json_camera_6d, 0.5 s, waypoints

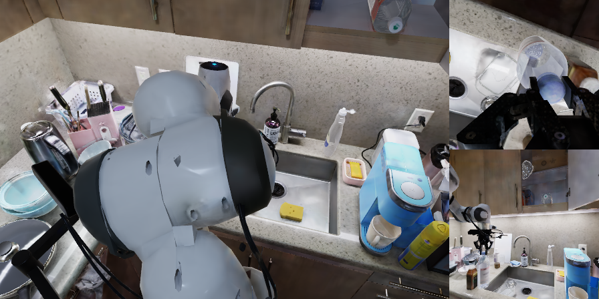R -40 40 942, -4 71 70, -99 4 -10, 31. Camera 977, 0 -71 -70
{"arm": {"position": [-0.040, 0.040, 0.942], "rotation": [0.103, 0.698, -0.709, -0.994, 0.043, -0.102], "gripper": 0.031}}

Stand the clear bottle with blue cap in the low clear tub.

{"arm": {"position": [0.014, -0.010, 1.001], "rotation": [0.003, 0.700, -0.714, -1.000, 0.007, 0.003], "gripper": 0.000}}
